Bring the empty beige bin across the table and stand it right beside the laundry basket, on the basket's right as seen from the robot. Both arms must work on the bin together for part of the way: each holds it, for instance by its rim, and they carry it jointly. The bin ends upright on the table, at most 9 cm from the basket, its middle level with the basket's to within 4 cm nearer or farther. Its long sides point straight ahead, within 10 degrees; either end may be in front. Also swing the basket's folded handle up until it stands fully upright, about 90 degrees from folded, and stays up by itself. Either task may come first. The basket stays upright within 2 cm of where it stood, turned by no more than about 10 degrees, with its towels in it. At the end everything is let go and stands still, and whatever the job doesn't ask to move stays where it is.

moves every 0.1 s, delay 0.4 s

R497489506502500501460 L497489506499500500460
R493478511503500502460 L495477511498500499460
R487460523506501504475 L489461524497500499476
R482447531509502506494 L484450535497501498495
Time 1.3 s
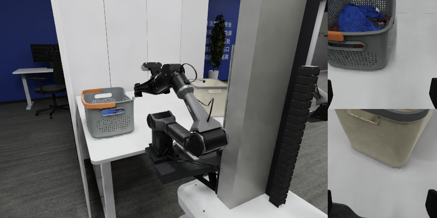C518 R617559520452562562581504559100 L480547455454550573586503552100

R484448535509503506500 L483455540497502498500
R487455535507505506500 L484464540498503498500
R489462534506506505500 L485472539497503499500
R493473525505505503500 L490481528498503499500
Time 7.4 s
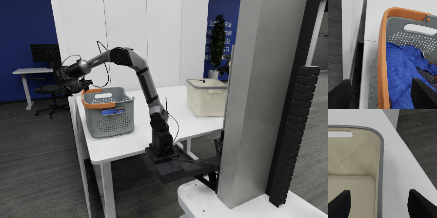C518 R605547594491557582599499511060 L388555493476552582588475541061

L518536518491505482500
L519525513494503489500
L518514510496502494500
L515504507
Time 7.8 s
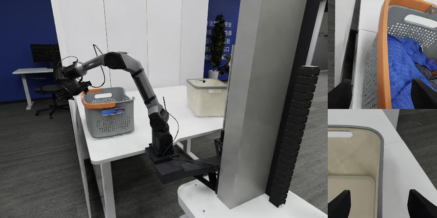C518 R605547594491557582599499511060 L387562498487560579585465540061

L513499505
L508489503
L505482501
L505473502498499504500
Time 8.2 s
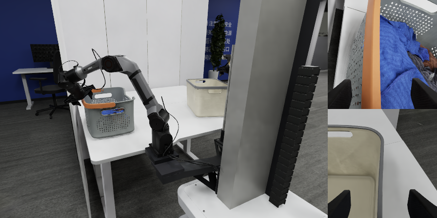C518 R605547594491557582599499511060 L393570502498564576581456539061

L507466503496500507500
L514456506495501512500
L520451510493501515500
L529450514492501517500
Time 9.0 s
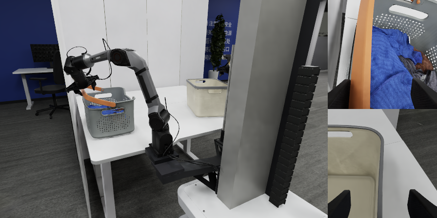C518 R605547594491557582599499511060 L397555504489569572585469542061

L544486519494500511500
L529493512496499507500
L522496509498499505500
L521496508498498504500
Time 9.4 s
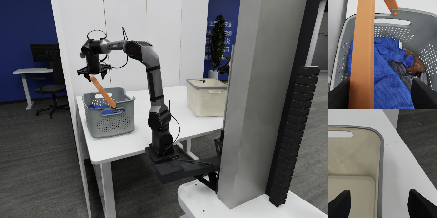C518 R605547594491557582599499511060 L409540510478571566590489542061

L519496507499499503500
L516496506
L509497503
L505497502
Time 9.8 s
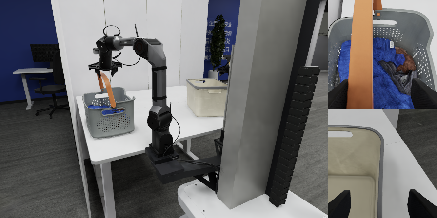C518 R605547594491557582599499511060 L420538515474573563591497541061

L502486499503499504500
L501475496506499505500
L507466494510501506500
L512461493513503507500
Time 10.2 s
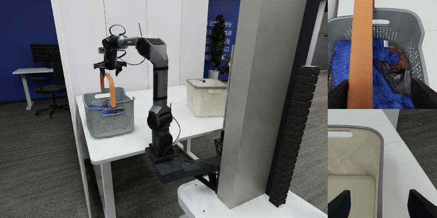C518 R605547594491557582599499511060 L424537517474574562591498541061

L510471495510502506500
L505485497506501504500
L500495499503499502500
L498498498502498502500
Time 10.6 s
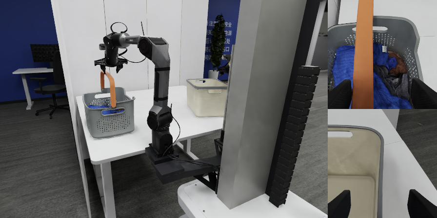C518 R605547594491557582599499511060 L426531517472569567592498540061

L498497498502498502500
L498496498502498502500
L498496499
L499498500
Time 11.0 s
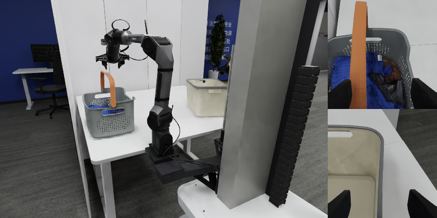C518 R605547594491557582599499511060 L429526516472564572593498537061

hold
hold
hold
hold
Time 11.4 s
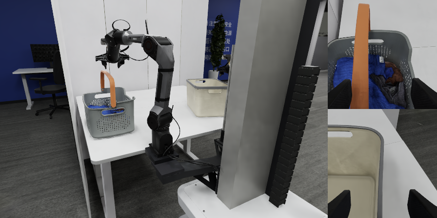C518 R605547594491557582599499511060 L428525516470563572592499539061

L513499507500501500500
L525499514
L534499519501502501500
L537500521
L537500521500502501500
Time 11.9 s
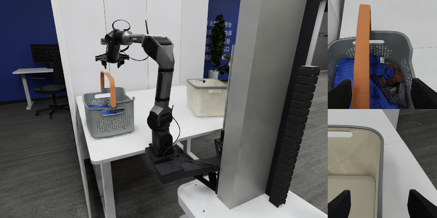C518 R605547594491557582599499511060 L428525516470562572592500539061

L526500514
L526501514500501501500
L530502516501501501500
L536502520501502501500
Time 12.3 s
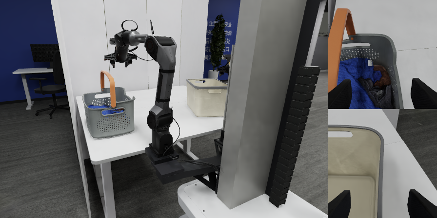C518 R605547594491557582599499511060 L439525522471561574593500536061

L526501514
L526501514
L530502516501501501500
L536502519
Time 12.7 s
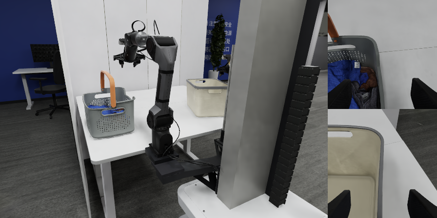C518 R605547594491557582599499511060 L450525528473561574594500534061

L525502515
L525504515500501501500
L529506518500502501500
L536507522500503501500
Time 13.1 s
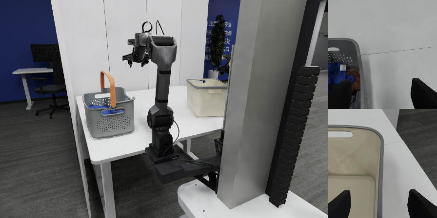C518 R605547594491557582599499511060 L460525533474560576595500533061

L526506518
L526505518
L529504520501502502500
L536504522501502502500
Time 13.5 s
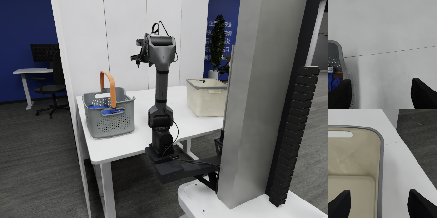C518 R605547594491557582599499511060 L471526538475559577595500531061

L526504517
L527504517501501501500
L530506517501502501500
L536508520
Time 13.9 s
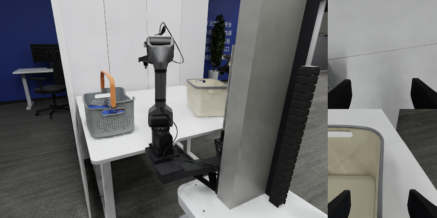C518 R605547594491557582599499511060 L481528543477559577596500528061

L527506515
L527506515500501502500
L530507516500502502500
L536509519
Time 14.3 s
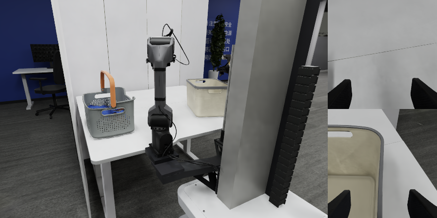C518 R605547594491557582599499511060 L491530548479558579597500526061

L527508515
L527509514500501502500
L529509515500502502500
L536510518
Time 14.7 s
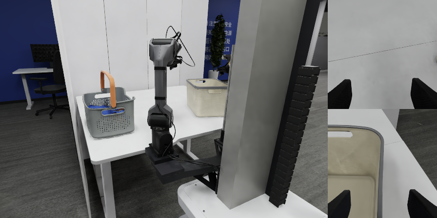C518 R605547594491557582599499511060 L502532553481557580597500523061

L527508514
L527509513500501502500
L530510514500502502500
L536512517500502502500
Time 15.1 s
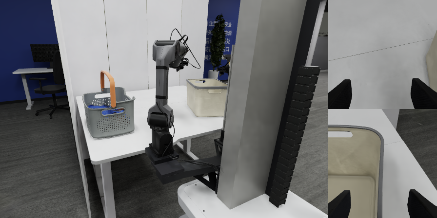C518 R605547594491557582599499511060 L512535558483557580598500520061

L527510513
L527510512500501502500
L529511513500501502500
L531511514501502502500
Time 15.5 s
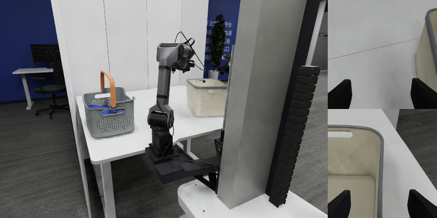C518 R605547594491557582599499511060 L523538563486557581598500517061

L527511512
L522509510
L518507509500500502500
L515505507
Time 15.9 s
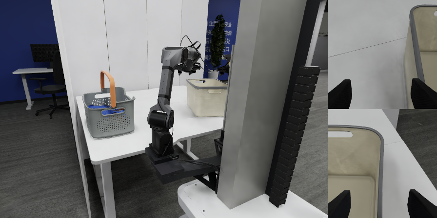C518 R605547594491557582599499511060 L533542567488557581599500515061

L512505506500501502500
L510505504
L510505504
L510504504
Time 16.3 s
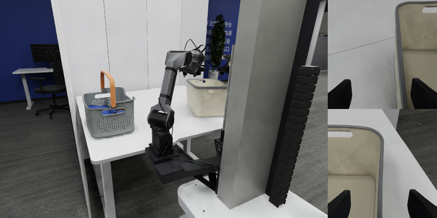C518 R605547594491557582599499511060 L541545570489557581599501513061

L510504504
L509505503
L506504502
L504504501
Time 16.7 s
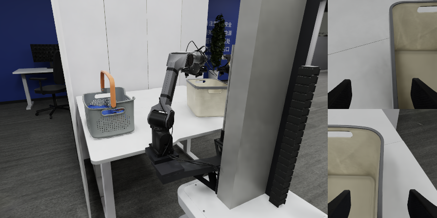C518 R605547594491557582599499511060 L544546571490557582599500512061

L502502501
L501502501
hold
L501502500
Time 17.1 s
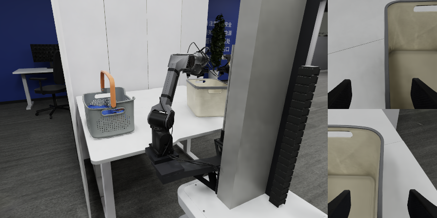C518 R605547594491557582599499511060 L546547572490557582599501512061

hold
hold
hold
hold
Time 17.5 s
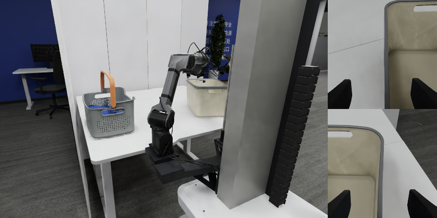C518 R605547594491557582599499511060 L547548572490557581599501512061

hold
hold
hold
R499507508495500499484 L502508510498501500484
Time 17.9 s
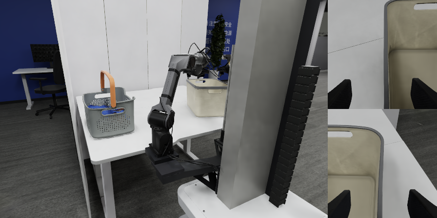C518 R605547594491557582599499511060 L547548572489557581599502512061

R498514515490501499484 L503517519496501500484
R498526519485501498492 L503530523492501500493
R499536518483502498500 L501539522489500499500
R500534514485501498500 L498536517490500499500
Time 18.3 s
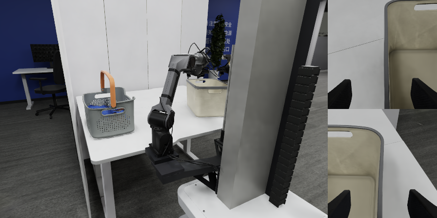C518 R605547595491557582599499511056 L547548573489557581599502512056

R500532509487501499500 L497532511491500498500
R500529506490501499500 L497527507492500498500
R500521504493501499500 L498518504495500498500
R501514501496500499490 L498512502497500498490
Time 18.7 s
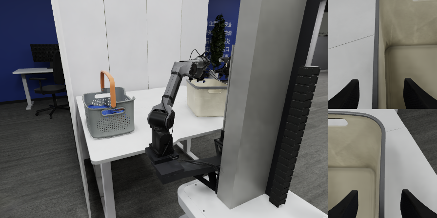C518 R604555601493568573599499510045 L550557580490563577599504510045

R501508500498500500490 L498507501499499498490
R501504500499500500460 L499504501499499498460
R500504499499500500464 L499504501499500498464
R499503499499500500480 L499503501499500499481
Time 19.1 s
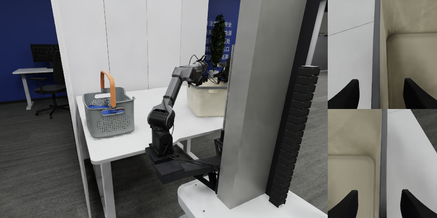C518 R604564603495576565600499510042 L548566582490569572599504510043

R498503499499499500495 L501503501500501499495
R498503499499499499495 L501502500500501500495
R498503499499499499495 L501503500500501500495
R498497499 L501496500
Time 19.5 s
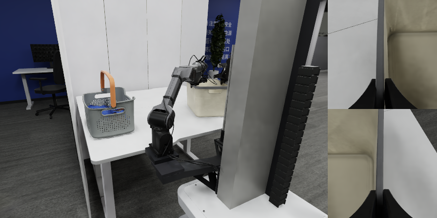C518 R605565603495576565600499508006 L548566582490569572599502511006

R498490499 L500490500
R499481498 L501481500
R499473498 L501472500
R498476499 L501475500
R497480499 L500480500
R497485498503498500495 L500485501502501502495
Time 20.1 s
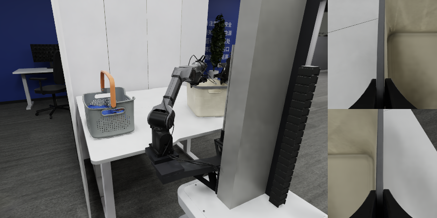C518 R605564604495577564600500508006 L548566582491570571599501512006

R498486498503498500495 L501487501503501502495
R497486499503498500495 L500487501503501501495
R497486499503498500495 L501488501503501501495
R497488499503498500495 L500489501503501501495
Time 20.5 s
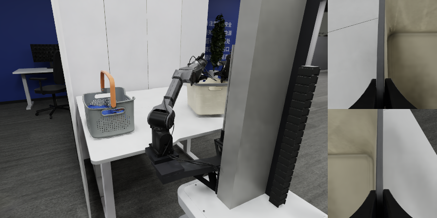C518 R605561604496579562600499508006 L548563582491572569599501512006

R497490499503498500495 L500491501
R496493500502498500495 L500494501
R496496500 L500497501
R497499500
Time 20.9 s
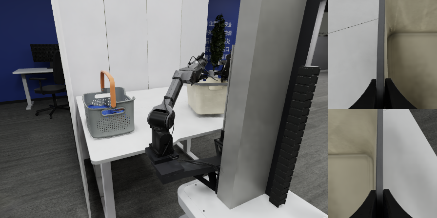C518 R606560603496578562600499507006 L548561582491571570599501512006

R497500500
R498500500
R498500500
R498501500
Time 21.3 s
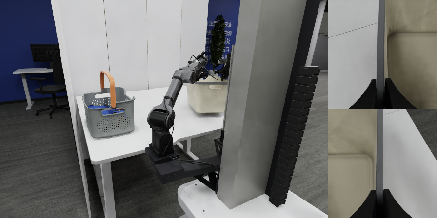C518 R605558603495577564600500507006 L548559582491570571599502511006

R498500500
R498500500
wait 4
R489499496500498500495 L492499495500500500495
R479498493500497500495 L483498490500499500495
R468498489500496500495 L473498484500497500495
R462497488501496500495 L467497481501497500495
R464498489501496499495 L470498482501497500495
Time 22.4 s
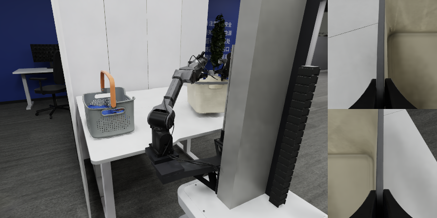C518 R605558603495577564600499508006 L548559582491570571599502512006

R463500489501496499495 L469499482501496500495
R462501489501496499495 L467499480501496500495
R459502488500496499495 L465500478500496500495
R471503492500497499495 L476499485500497500495
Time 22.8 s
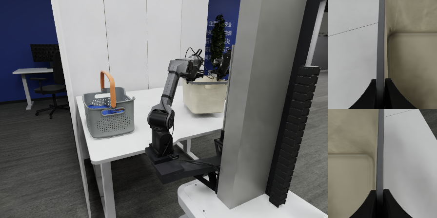C518 R595557599492577563599500512006 L538558576488570570599502515006

R471503493500497499495 L476498486500497500495
R467503491501497499495 L473498483500497500495
R460503489501496499495 L466499479500496500495
R470503493501497499495 L476497485501497501495
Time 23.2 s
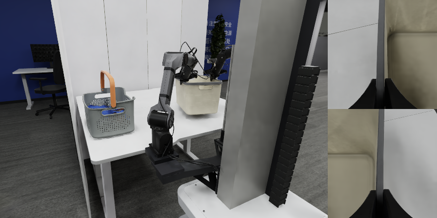C518 R582557595490577563599499517006 L527558569485570570598501520006

R470502494501497499495 L476497485501497500495
R467502492501496499495 L473497483501496500495
R461503490500496499495 L467497480500496500495
R471504494 L476496486
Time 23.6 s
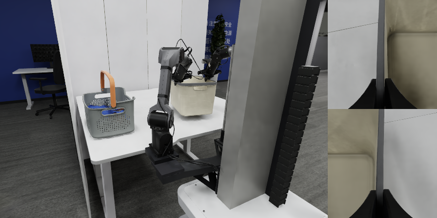C518 R572557591487577563598499520006 L517558563482570569597502523006

R471504493501498499495 L476495486500497501495
R467504492501497499495 L473495483501497501495
R461504490501496499495 L467495480501496500495
R471505494 L476496485
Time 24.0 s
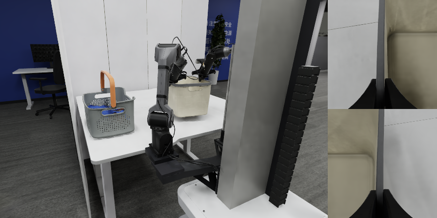C518 R560557587485577562597499525006 L507558557479570569596501528006

R471505494501498499495 L477495486501498500495
R467504493501497499495 L473494484501497500495
R461504491501497499495 L468494481501497500495
R472505494 L477494486
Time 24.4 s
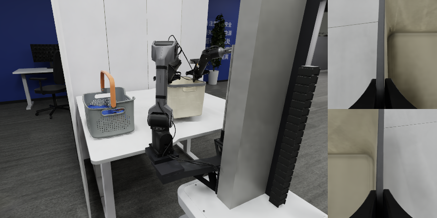C518 R549557583482577562596499529006 L498558550476570567595502532006

R472506494501498498495 L478495486500498500495
R469506494501497498495 L475496484500497500495
R462507492501496498495 L470496481500497500495
R472508494500497498495 L478496485
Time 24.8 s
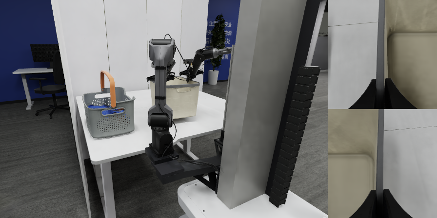C518 R538556579479576561595500533006 L487558544473569567593502536006

R471509494500498498495 L478497485500498499495
R468509494501497498495 L476497484501497499495
R469508495501497498495 L477496485
R472513496501498498495 L480500486501498500495
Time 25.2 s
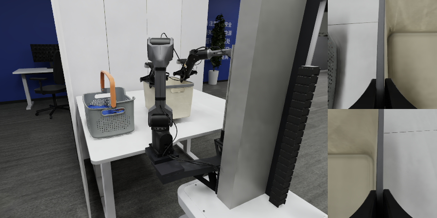C518 R527556575477576560593500536006 L478557539470569566592502539006

R477515498501498498495 L484502489
R481517499 L487503492501499499495
R488515502 L493500496
R493516504 L497501498
